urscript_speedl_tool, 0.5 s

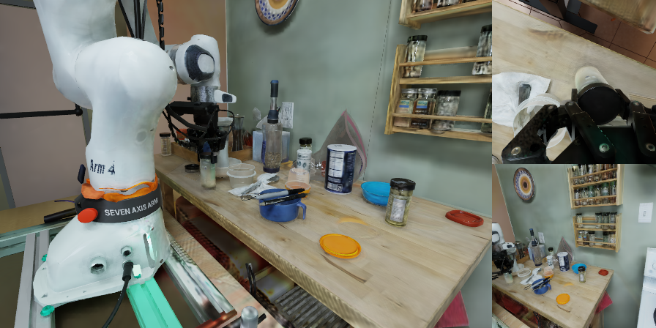R -120 209 777, -1 100 -2, -85 0 53, 50. Camera 308, 0 28 96, 100 0 0

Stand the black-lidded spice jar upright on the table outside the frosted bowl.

speedl(in_tool([0.000, 0.000, 0.000, -0.01, 0.00, 0.01]), a=5)
rq_move(226)
